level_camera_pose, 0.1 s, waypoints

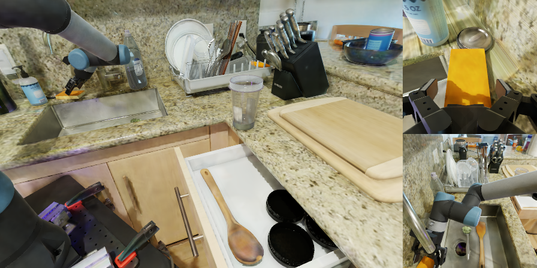R -661 317 958, -71 70 4, 7 1 100, 85. Camera 509, -3 54 84, 100 6 0
R335579489429570504507501600085

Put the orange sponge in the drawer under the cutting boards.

R333583490429570505507500600085
